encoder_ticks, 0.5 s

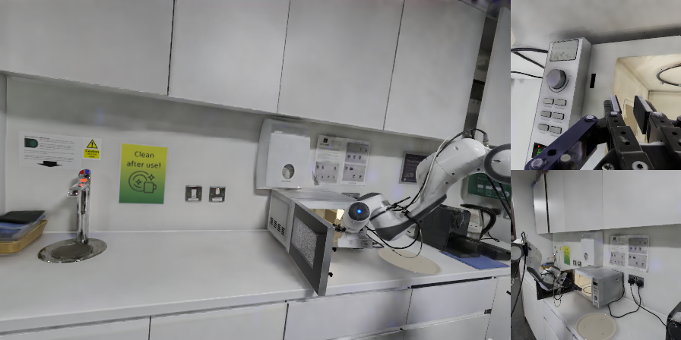R joints -4 7 15 -127 -90 133 116, 642 -10 129, 61 -62 -49, 64 75 -14, 21. Camera -113 967 491, 86 -51 -10, -50 -86 11
2002,2130,2219,601,1025,3563,3365,21

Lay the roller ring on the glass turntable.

2045,2266,2226,727,982,3495,3500,21
